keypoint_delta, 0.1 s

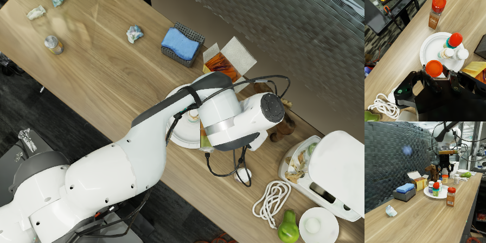R 93 1105 155, -33 94 -1, 1 1 100, 51. Camera 1212, 0 99 16, 100 0 0

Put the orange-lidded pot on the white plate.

R497513510492498554500497473
